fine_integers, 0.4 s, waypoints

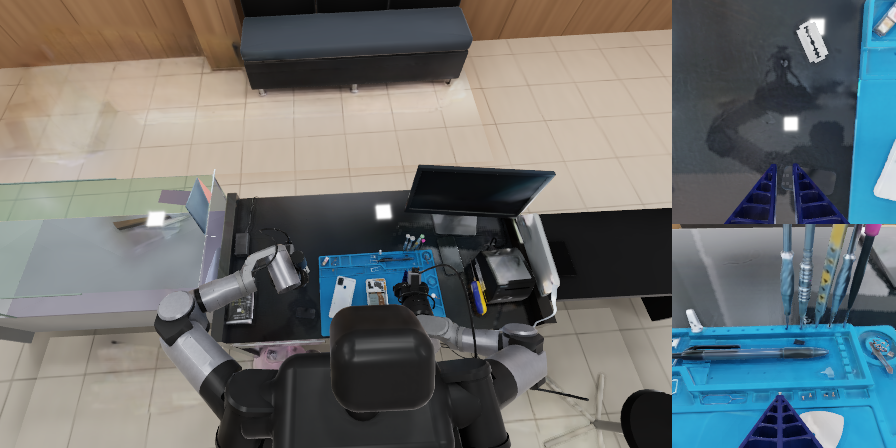R 403 -234 36, 89 0 -46, 0 -100 0, 0. L 360 181 111, 17 1 -98, 1 -100 0, 13. Camera 30 36 1225, 45 -1 -89, -5 -100 -1
40259,-23439,3576,-26784,-24,-16369,0,35972,18106,11150,-31241,-119,-2745,1346

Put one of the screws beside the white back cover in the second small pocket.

41250,-23831,1480,-26647,-79,-16704,0,35978,18097,11148,-31242,-117,-2747,1344
